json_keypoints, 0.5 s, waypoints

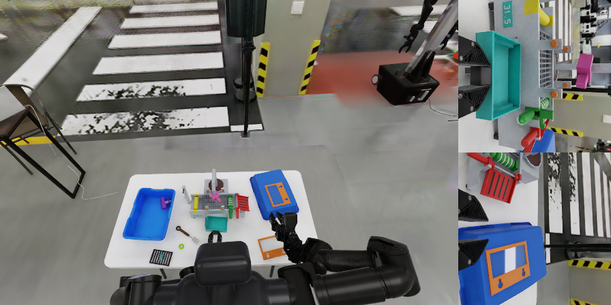R 377 -264 237, 83 10 -54, 8 -100 -6, 22. L 355 43 81, 96 -11 -26, -11 -99 1, 24. Camera -77 -35 1304, 64 -1 -77, -5 -100 -2
{"right": {"points": [277.1, -276.0, 301.5, 375.7, -243.5, 237.8, 378.9, -285.1, 235.3]}, "left": {"points": [240.3, 56.1, 112.6, 353.1, 21.5, 81.4, 357.8, 65.1, 81.1]}}

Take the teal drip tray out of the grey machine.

{"right": {"points": [277.0, -275.8, 301.4, 375.6, -243.4, 237.7, 378.9, -284.9, 235.2]}, "left": {"points": [193.8, 83.9, 89.8, 297.6, 33.2, 56.1, 304.8, 51.8, 56.0]}}
